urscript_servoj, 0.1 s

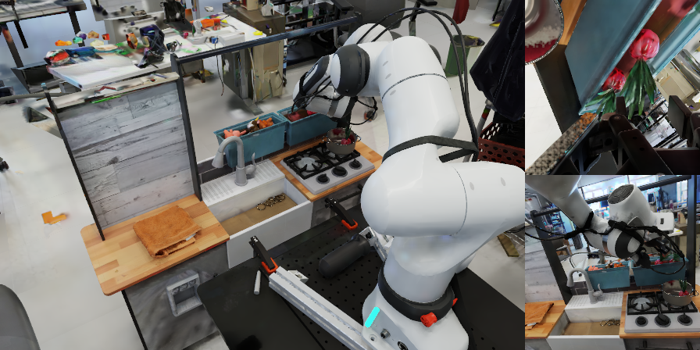R joints -25 64 0 -76 18 186 20, 782 -403 346, 63 -33 -70, 74 52 43, 44. Camera -240 464 1072, 66 -39 -64, -51 -86 0
servoj([-0.4338, 1.1169, -0.0064, -1.3247, 0.3164, 3.2544, 0.3525])
rq_move(131)

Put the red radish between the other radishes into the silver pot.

servoj([-0.4067, 1.1561, -0.0462, -1.2625, 0.3239, 3.2198, 0.3726])
rq_move(148)
